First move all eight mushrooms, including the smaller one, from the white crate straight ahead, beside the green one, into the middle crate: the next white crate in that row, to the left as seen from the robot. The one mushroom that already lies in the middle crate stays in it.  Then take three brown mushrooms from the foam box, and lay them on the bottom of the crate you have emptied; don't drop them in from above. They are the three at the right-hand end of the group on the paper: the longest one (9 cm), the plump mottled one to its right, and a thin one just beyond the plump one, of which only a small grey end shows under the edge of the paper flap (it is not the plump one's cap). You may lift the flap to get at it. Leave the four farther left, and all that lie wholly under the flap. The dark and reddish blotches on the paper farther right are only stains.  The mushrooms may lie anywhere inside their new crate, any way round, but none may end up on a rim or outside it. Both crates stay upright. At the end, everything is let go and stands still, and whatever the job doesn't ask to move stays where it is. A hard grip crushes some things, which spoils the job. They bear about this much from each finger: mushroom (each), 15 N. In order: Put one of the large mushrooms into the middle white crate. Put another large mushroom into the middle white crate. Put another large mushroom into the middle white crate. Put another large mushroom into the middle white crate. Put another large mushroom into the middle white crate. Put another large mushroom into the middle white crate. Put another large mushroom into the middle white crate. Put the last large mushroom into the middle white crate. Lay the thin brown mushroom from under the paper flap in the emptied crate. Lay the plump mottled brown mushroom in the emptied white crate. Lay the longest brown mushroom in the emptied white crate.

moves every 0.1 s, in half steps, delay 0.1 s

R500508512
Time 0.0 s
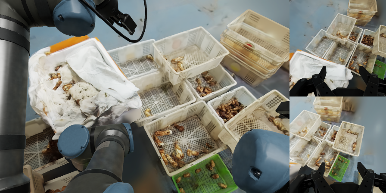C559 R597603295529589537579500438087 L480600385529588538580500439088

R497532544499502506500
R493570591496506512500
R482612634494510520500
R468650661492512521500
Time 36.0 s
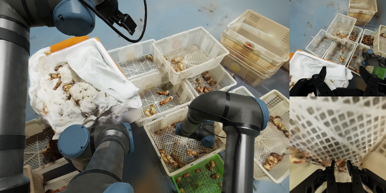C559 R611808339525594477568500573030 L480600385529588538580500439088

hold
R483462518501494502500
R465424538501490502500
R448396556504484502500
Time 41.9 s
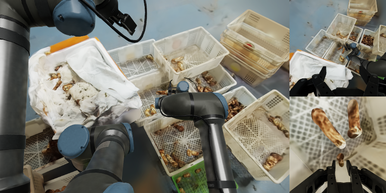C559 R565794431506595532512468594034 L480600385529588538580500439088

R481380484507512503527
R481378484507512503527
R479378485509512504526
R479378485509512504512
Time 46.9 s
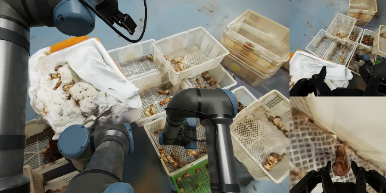C559 R565807370499597524551480584043 L480600385529588538580500439088

hold
R499458491
R499414484
R499378487499502506500
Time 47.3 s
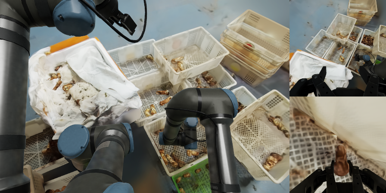C559 R565801368499597524550480584039 L480600385529588538580500439088

R500378496498502508500
R500378507496504512500
R501380516494504513500
R497382530492504517500
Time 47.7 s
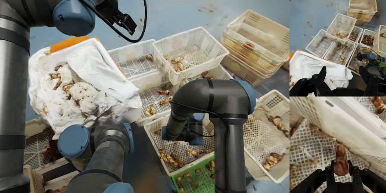C559 R564779369492597521553486584039 L480600385529588538580500439088

R497384537490506518500
R496388550488506522500
R495392557487508525500
R495398567486508527500
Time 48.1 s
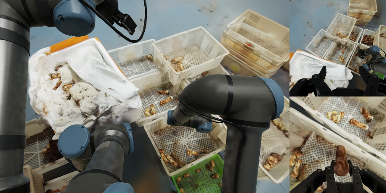C559 R563761375482597515557498582039 L480600385529588538580500439088

R493402572486508527500
R494408581483508529500
R493412584481508530500
R496444554488506519500
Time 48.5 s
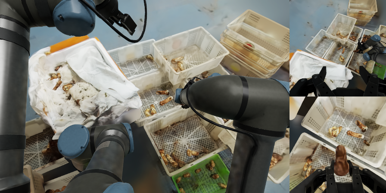C559 R562741391462593505559520578039 L480600385529588538580500439088

R498480520495502508500
hold
hold
hold
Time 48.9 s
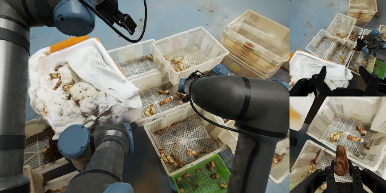C559 R562739393459591504559523577039 L480600385529588538580500439088

hold
R495512508498502501500
R479546530492510505500
R454594555483520511500
R430642569475528516500
R413676568468532520500
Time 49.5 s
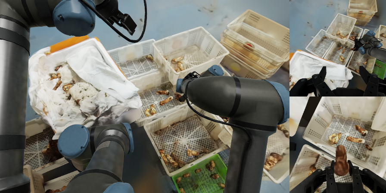C559 R555753402455589500565533568039 L480600385529588538580500439088

R404696555463534520500
R403698534462534519500
R410682511464530513500
R425648497469524510500
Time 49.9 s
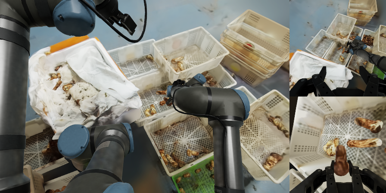C559 R540784409444583492572552546039 L480600385529588538580500439088

R453596492480514505500
R478542495490506504500
R494510499
hold
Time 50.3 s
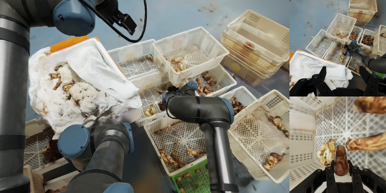C559 R532800409440579487573560533039 L480600385529588538580500439088

hold
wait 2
R493510497
R486518497
R479526497
